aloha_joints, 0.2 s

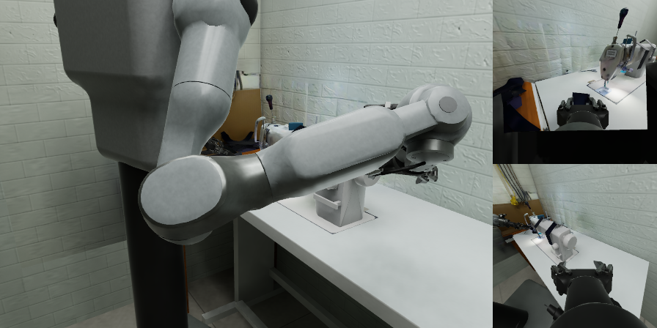R joints 82 -73 -86 116 5 -29 -79, 292 -446 207, 74 33 -59, 40 -92 -1, 89. L joints -4 -45 90 -43 -89 -31 46, 610 272 62, 52 -76 -40, -82 -57 3, 50. Camera -482 -644 483, 75 58 -31, 61 -79 0
[-0.071, -0.792, 1.575, -0.746, -1.559, -0.540, 0.796, 0.56, 1.437, -1.281, -1.507, 2.027, 0.085, -0.513, -1.377, 1.00]

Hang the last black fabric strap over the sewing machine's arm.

[-0.049, -0.801, 1.550, -0.714, -1.571, -0.551, 0.813, 0.67, 1.437, -1.281, -1.507, 2.027, 0.085, -0.513, -1.377, 1.00]
